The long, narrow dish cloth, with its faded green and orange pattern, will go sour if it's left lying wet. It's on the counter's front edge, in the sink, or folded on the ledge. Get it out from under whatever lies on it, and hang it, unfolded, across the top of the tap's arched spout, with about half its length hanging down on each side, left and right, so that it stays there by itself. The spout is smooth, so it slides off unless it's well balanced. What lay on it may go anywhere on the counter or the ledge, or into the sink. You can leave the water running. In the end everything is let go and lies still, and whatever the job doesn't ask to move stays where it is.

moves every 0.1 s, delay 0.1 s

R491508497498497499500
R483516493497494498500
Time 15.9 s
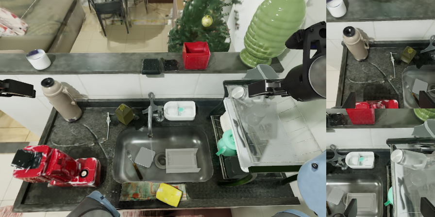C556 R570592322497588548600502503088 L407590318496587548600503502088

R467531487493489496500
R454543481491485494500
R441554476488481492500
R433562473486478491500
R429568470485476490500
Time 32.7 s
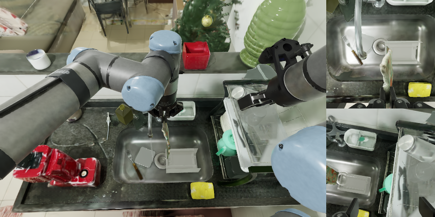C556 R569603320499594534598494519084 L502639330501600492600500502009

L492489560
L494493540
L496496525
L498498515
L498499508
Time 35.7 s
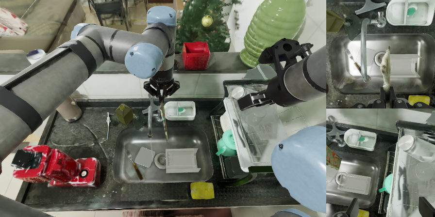C556 R569603320499594534598494519084 L500636348500600492600500502009

hold
hold
hold
hold
hold
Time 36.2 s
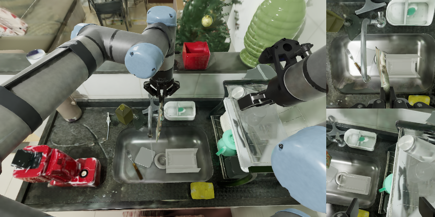C556 R569603320499594534598494519084 L500636348500600492600500502009

hold
hold
hold
hold
hold
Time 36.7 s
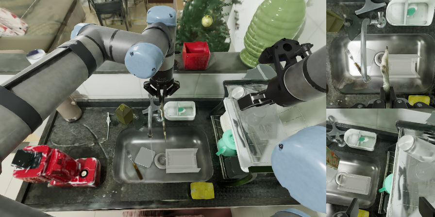C556 R569603320499594534598494519084 L500636348500600492600500502009

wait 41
L489501499
L478502499501500500491
L457504498
L440505497503500500491
L426510497502499498491
L416515496502499497491
L413525496501500495491
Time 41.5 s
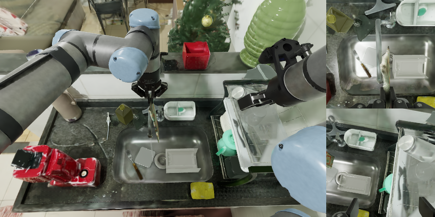C556 R569603320499594534598494519084 L487637347501600494600499502009

L413532496501500494491
L419545497501500493491
L425555497501500492491
L438567498501500492491
L449577498501500491491
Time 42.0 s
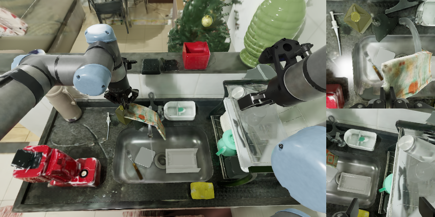C556 R569603320499594534598494519084 L462649346507600494600493502009

L466579498500500491491
L480579498500500492491
L494573498500500492491
L504568499500500493491
L509557499500500494491
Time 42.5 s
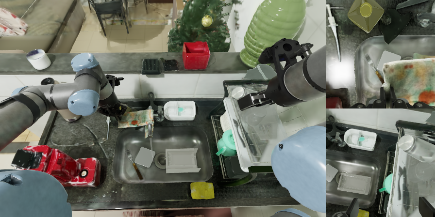C556 R569603320499594534598494519084 L452671346516599495599484502009

L511547499500500495491
L509532499500500496491
L506520500
L504511500
L502506500
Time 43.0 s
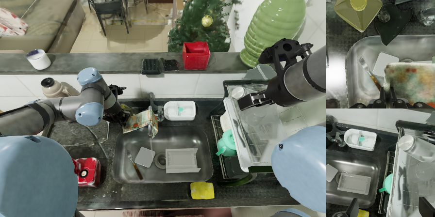C556 R569603320499594534598494519084 L454684346521598495598480502009

L501503500
hold
hold
hold
hold
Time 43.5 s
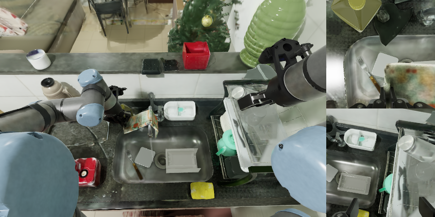C556 R569603320499594534598494519084 L455685346521598495598479502009

hold
hold
hold
hold
hold
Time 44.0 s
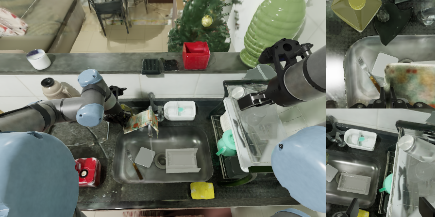C556 R569603320499594534598494519084 L455685346521598495598479502009

hold
L499500500500500500521
L499500500500500500521
L500500500500500500521
L500500500500500500521
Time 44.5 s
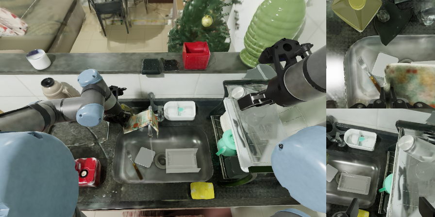C556 R569603320499594534598494519084 L455685346521598495598479502012

L500500500500500500515
hold
hold
hold
hold
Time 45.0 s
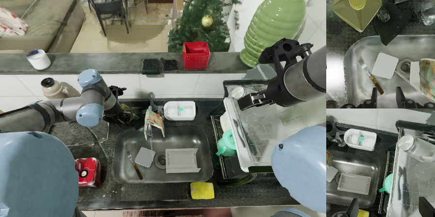C556 R569603320499594534598494519084 L455685346521598495598479502030

hold
hold
hold
L496491499
L492482498
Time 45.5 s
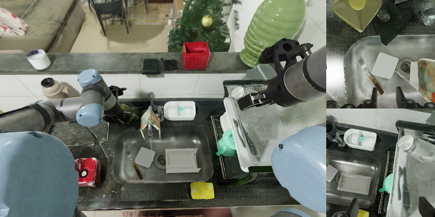C556 R569603320499594534598494519084 L455685346521598495598479502030

L485466496
L478452496
L475444495
L473441494
L476449494
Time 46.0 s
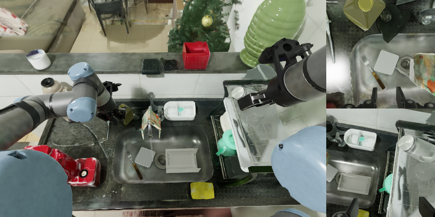C556 R569603320499594534598494519084 L450675345522598495598479502030

L480457495
L487471496
L492481498
L496489499
L498494500
